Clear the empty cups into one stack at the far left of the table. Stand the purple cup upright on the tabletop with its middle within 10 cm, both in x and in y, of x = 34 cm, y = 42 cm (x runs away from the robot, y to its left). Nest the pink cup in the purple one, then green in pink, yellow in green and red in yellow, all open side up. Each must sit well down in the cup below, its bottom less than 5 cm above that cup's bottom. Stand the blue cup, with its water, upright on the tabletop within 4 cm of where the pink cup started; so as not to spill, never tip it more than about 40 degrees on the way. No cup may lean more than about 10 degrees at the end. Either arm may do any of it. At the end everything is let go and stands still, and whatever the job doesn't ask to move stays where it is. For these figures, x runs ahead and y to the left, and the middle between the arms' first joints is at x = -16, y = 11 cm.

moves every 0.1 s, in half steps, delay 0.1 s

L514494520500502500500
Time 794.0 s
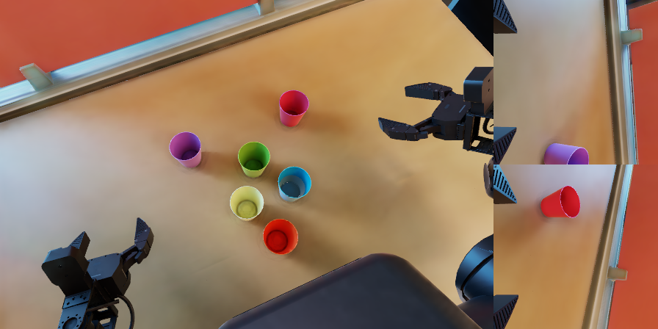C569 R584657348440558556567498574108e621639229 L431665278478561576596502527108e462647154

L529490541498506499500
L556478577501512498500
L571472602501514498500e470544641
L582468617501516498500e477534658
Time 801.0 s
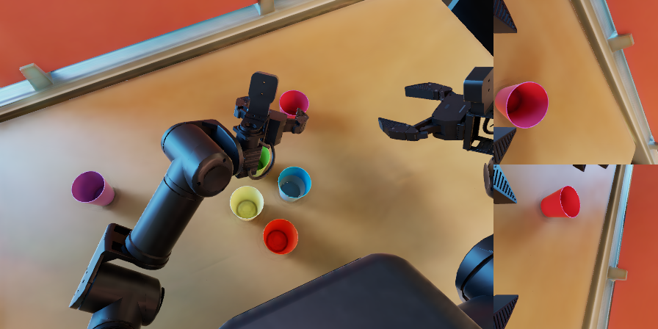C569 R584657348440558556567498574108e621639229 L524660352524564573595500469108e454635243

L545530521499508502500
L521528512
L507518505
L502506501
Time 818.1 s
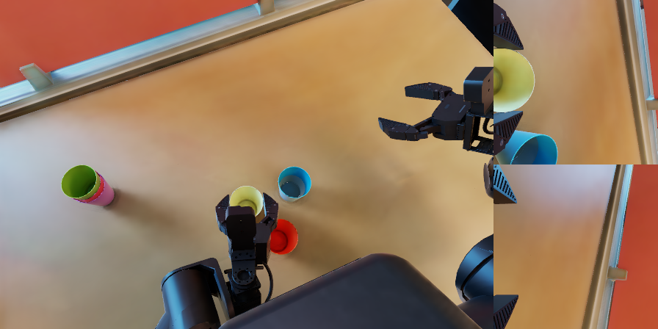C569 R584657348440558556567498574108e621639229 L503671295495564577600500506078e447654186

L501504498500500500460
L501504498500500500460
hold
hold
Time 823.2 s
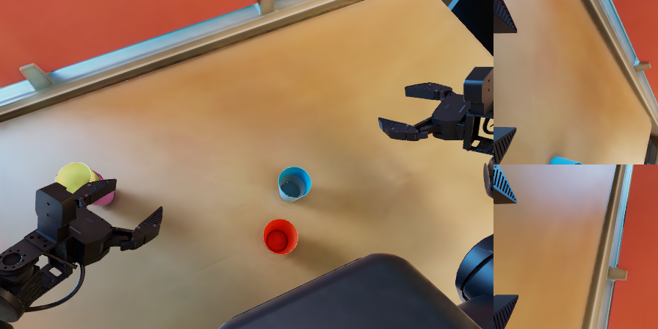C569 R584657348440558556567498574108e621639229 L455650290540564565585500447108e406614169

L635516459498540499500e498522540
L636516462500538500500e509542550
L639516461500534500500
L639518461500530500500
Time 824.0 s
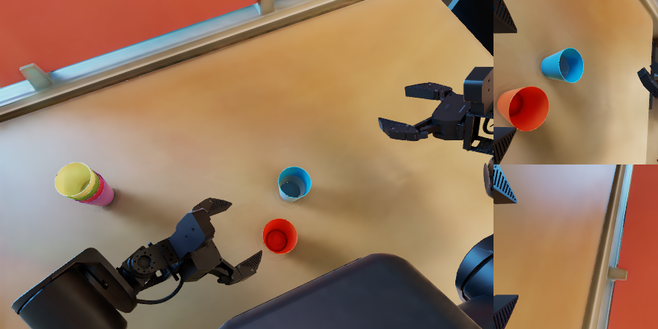C569 R584657348440558556567498574108e621639229 L509659274565564541553501415108e413631188

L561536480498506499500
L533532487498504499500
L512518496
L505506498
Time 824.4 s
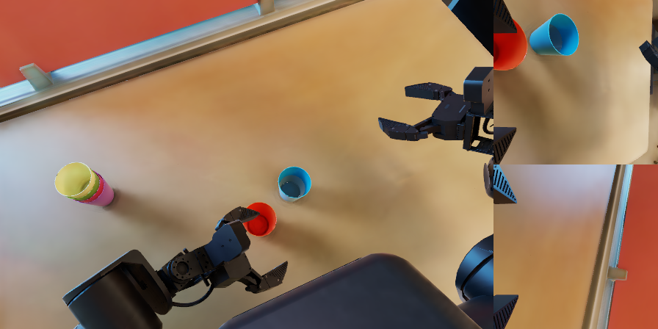C569 R584657348440558556567498574108e621639229 L520665270567564537548500412108e417636192

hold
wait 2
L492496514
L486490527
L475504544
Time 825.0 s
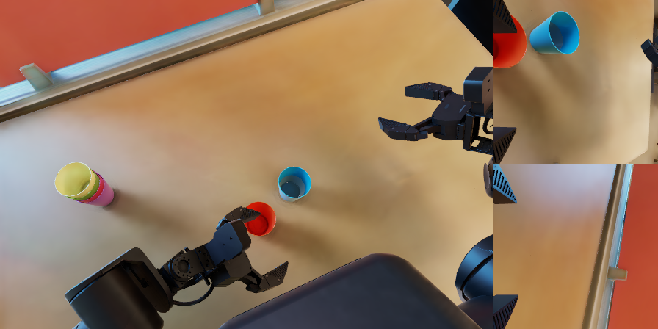C569 R584657348440558556567498574108e621639229 L520665271567564536548500412108e417636193

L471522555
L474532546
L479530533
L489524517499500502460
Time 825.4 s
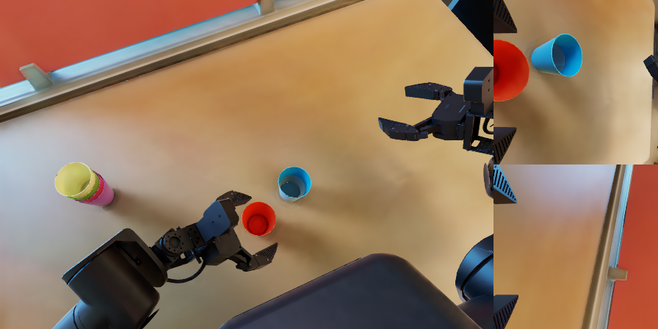C569 R584657348440558556567498574108e621639229 L516668280567564537548500412108e416635196

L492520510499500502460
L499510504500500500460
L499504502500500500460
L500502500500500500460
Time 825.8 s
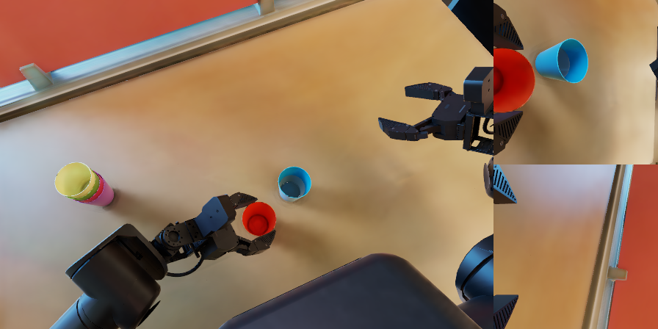C569 R584657348440558556567498574108e621639229 L514671283567564537548500412078e416635197

L498502499500500500460
L493478502500494500460
L486456503500488500490
L452428514503480499490
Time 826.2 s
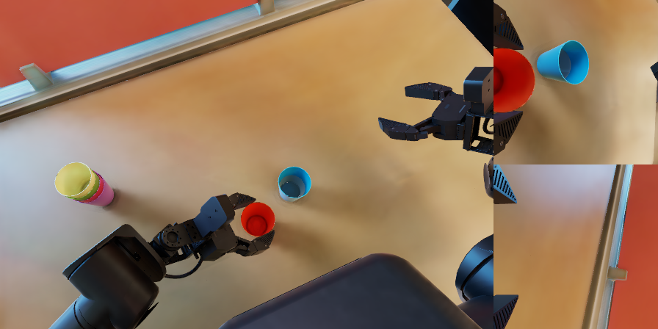C569 R584657348440558556567498574108e621639229 L513669282566565538551499414078e416634196

L420416519503474499490
L391420527504468501490
L384426529504468501490
L378434529503468503490
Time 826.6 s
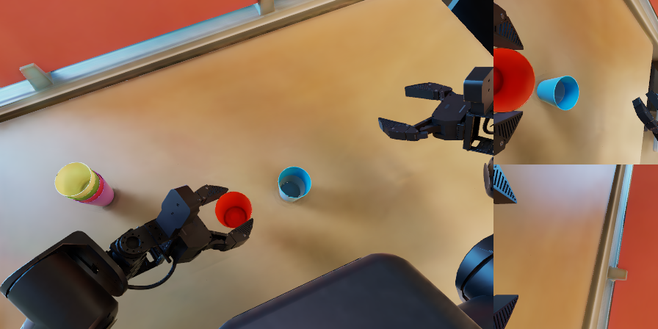C569 R584657348440558556567498574108e621639229 L497654286558565549566499424078e414632191

L374438529503466503490
L372442529502466501490
L371444530502468501490e468454471
L368448532502468501490e461442468
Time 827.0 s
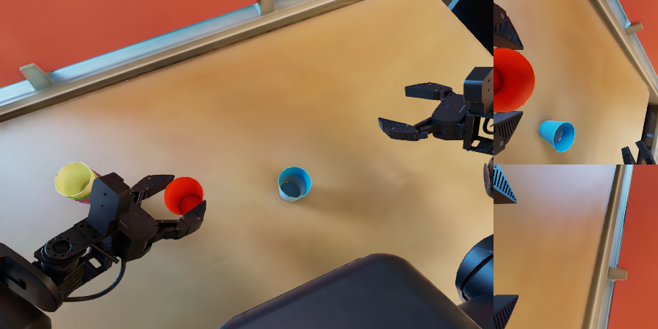C569 R584657348440558556567498574108e621639229 L472642290545565561581499441078e411629187

L365454530501466503490
L368458527502468501490
L368462527502468501490e476452472
L366470526502468501490e475444469
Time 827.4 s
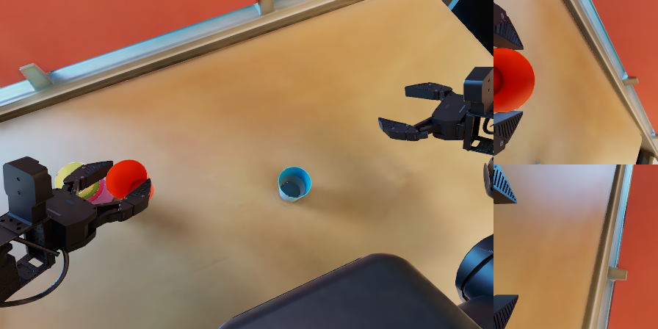C569 R584657348440558556567498574108e621639229 L446633296530565570592500461078e406620182

L365478524500468500490
L376492522500470500490
L385496521500474500490e489472489
L420502515500482500490e490472488
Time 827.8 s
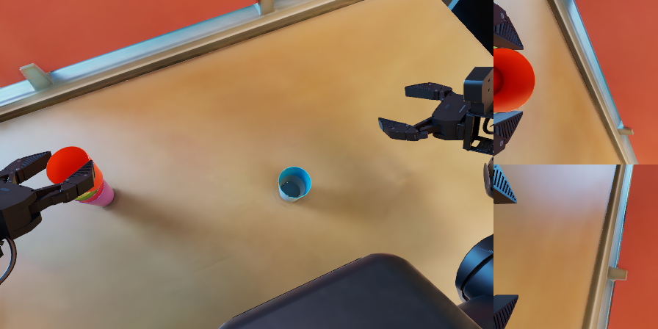C569 R584657348440558556567498574108e621639229 L420630301514564575598501482078e403613179

L448508508500488500490
L480510503
L493502502
hold
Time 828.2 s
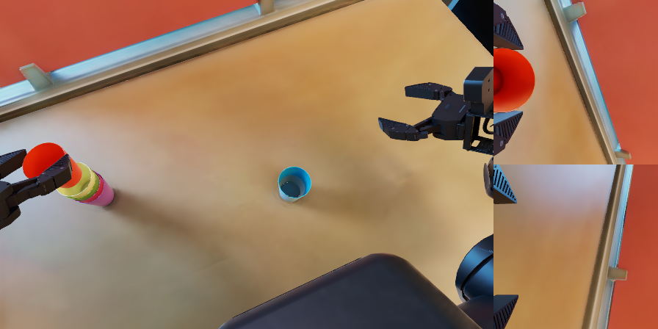C569 R584657348440558556567498574108e621639229 L410631303508564576599501489078e402611177

hold
L498522499
L498544499
L503564497
L505570498
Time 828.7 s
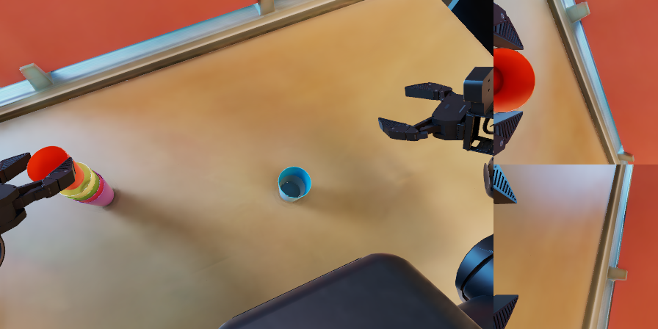C569 R584657348440558556567498574108e621639229 L409636303508564576599501489078e403613175

L506566496
L508558497
L505538498
L503526497
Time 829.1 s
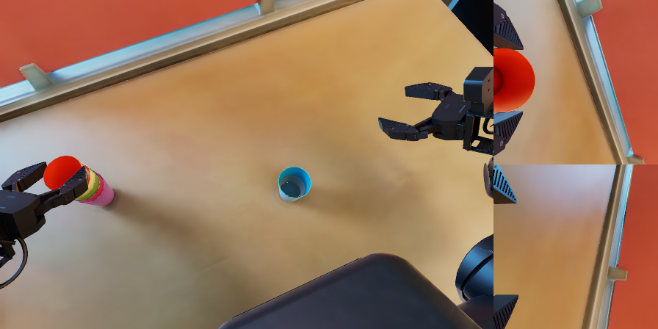C569 R584657348440558556567498574108e621639229 L410648303508564576599501489078e406617172

L500512500
L502506501
hold
hold
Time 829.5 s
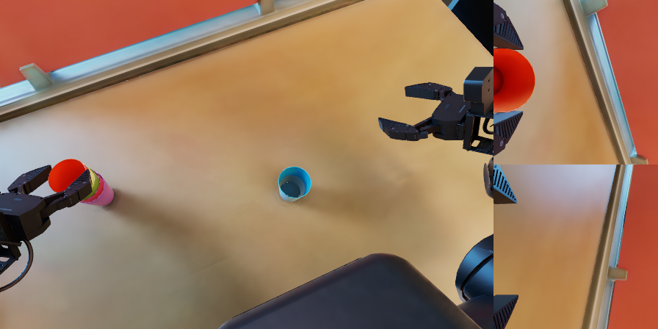C569 R584657348440558556567498574108e621639229 L410651303508564576599501489078e407617172

hold
hold
L500498500500498500531
L500496500500498500531
R480498484500494500500 L500478494500500500528
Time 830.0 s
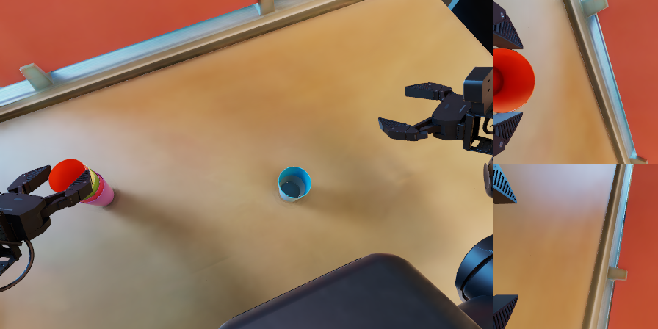C569 R584657348440558556567498574108e621639228 L410651303508564576599500490086e407617172

R463496469498490499500 L498458489500500500515
R428496441497482497500 L494426472
R406496420497474497500 L491404456
R395498409497470497500 L486404452
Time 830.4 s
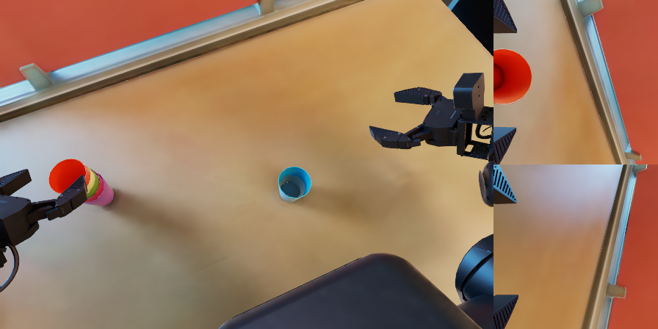C569 R574656340436559549560498580108e621638225 L410640298509565576599499489108e406615171

R393502408497472497500 L487416450
R392504408497472497500 L491442462
R394506407497472497500e522478487 L490462475e497476480
R394514407497470497500e527478497 L497486486e495472479
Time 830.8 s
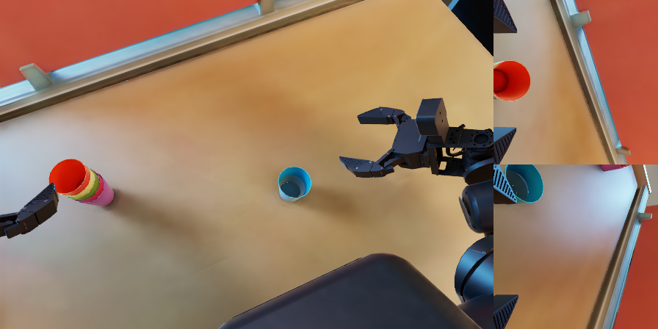C569 R553655322429561535543498590108e623635220 L409625290508564576599500489108e405612168

R395522405495470496500 L496498494
R412532422495474496500 L501504496
R427538434496476499500
R457540460498484499500 Le497484490
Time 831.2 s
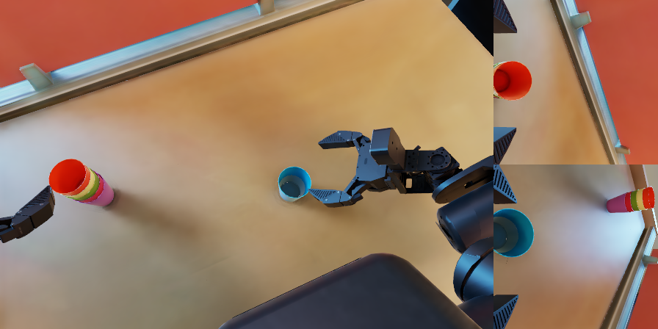C569 R534660306425563520525499597108e627632221 L408624289508564576599500490108e405609166

R481538478496490499500 Le496480488
R497524492 L496502499
R499508497
hold
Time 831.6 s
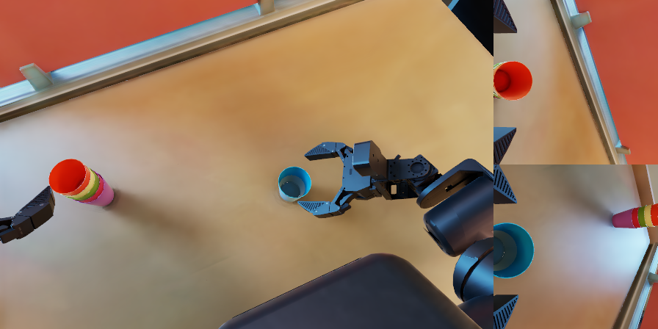C569 R529666302425564514519500598108e628631223 L408624288508564576599500490108e404607165

hold
hold
hold
hold
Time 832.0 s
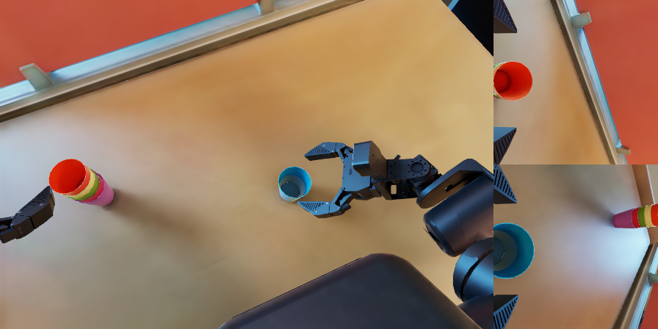C569 R529666302425564514519500598108e628631223 L408624288508564576599500490108e404607165

hold
R490518505
R482536508
R484536503500500500460
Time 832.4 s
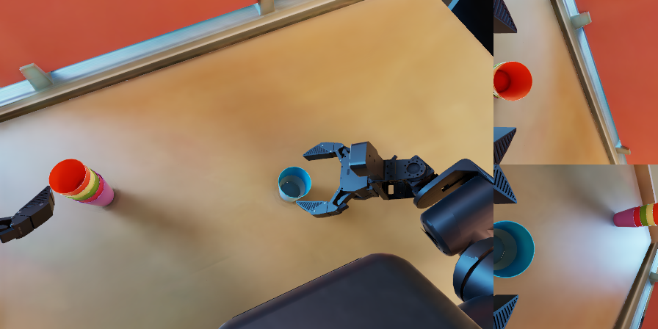C569 R528668302425564515519500598108e628632223 L408624288508564576599500490108e404607164

R491528501500500500460
R496514499500500500460
R500506500500500500460
R500502500500500500460
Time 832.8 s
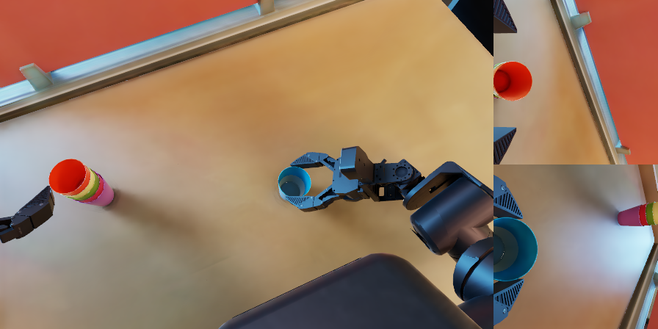C569 R527673303425564515519500598078e628632224 L408624288508564576599500490108e404607164

R500500500500500500460
R500500500500500500460
R500484504
R501466509
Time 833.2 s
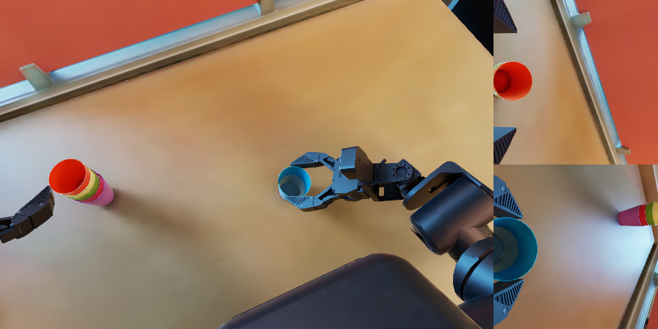C569 R527673303425565515519500598078e627633225 L408624288508564576599500490108e404607164

R501454549
R500452585
R503464617
R503476623
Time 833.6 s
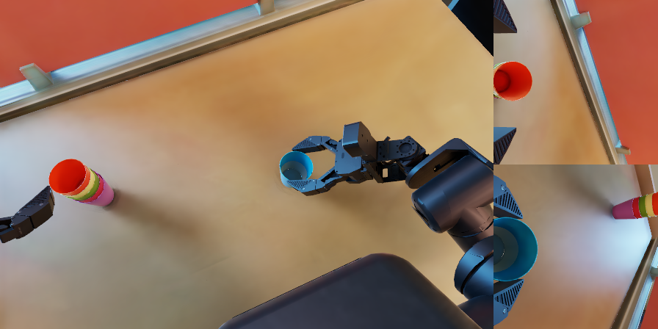C569 R527666313425565514519501598078e626636236 L408624288508564576599500490108e404607164

R505488624
R502494620
R501502610
R500506601
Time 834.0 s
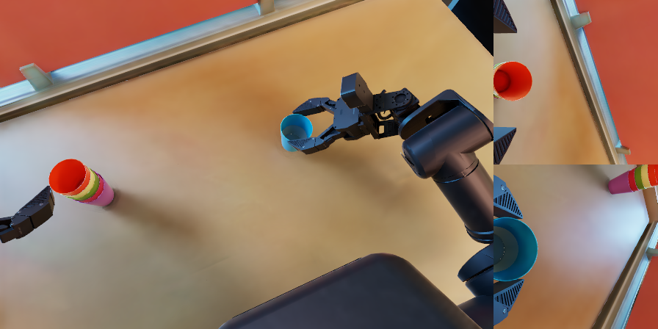C569 R529665337425565515519500598078e622636256 L408624288508564576599500490108e404607164

R501512584
R500512573
R499518553
R500520540
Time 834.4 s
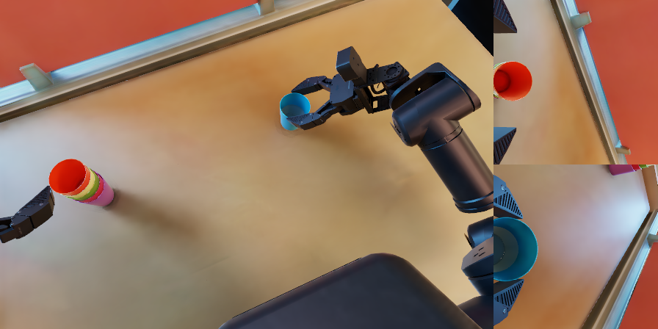C569 R529668352425565515519500598078e618635266 L408624288508564576599500490108e404607164

R499518521
R498514510
R497506503
hold
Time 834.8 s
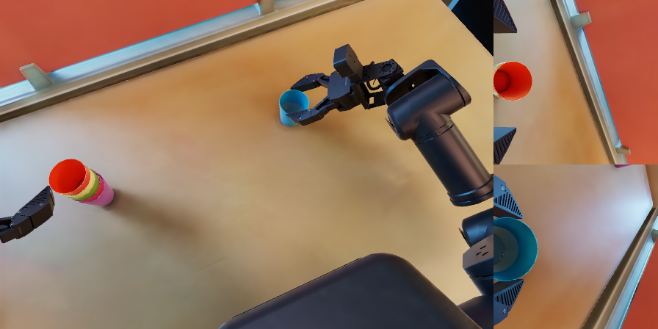C569 R529673357425565515519500598078e616635269 L408624288508564576599500490108e404607164

hold
hold
R499496502499500502531
R499496502499500502531
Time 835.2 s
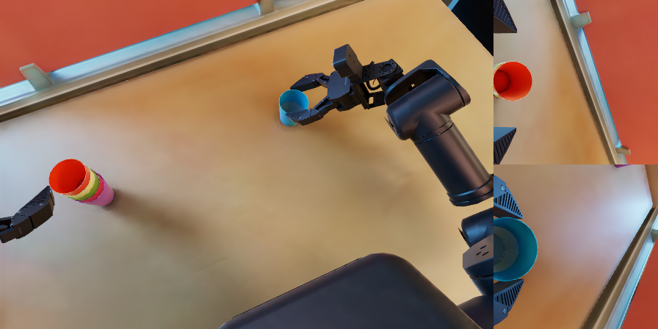C569 R529673357425564515519500598079e616635269 L408624288508564576599500490108e404607164

R504476500500500500527
R511458498500500500514
R529424496
R545402494
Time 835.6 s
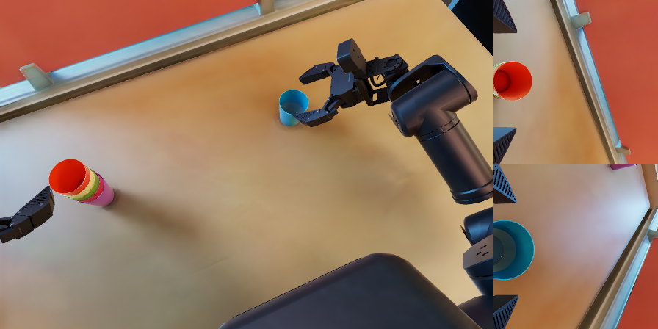C569 R531667357425564514519501598108e618634270 L408624288508564576599500490108e404607164

R553404495
R554416493
R543444495
R529462498
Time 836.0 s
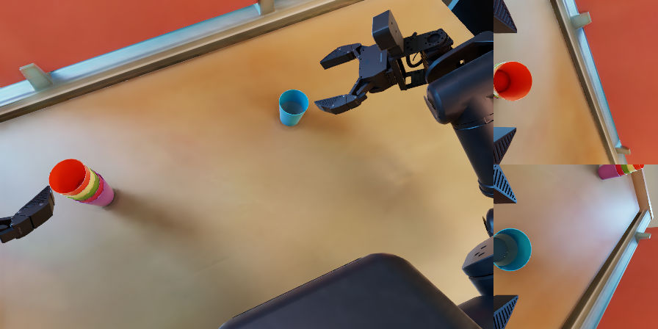C569 R539651355425564514519500598108e624629270 L408624288508564576599500490108e404607164

R514484497
R505494498
hold
hold
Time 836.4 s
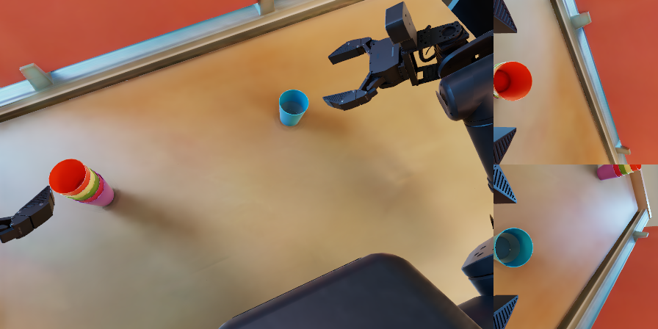C569 R543646355425564515519500598108e625627270 L408624288508564576599500490108e404607164

hold
hold
hold
hold
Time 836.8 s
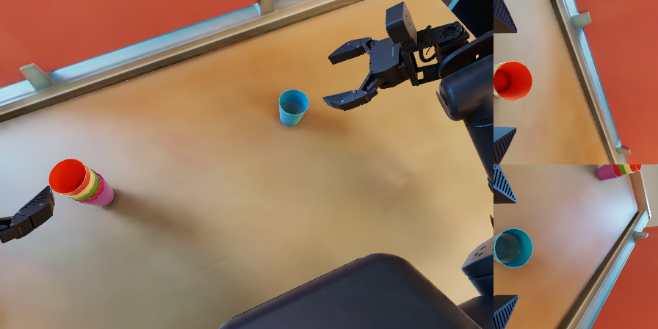C569 R543646355425564515519500598108e626627270 L408624288508564576599500490108e404607164

hold
hold
hold
hold
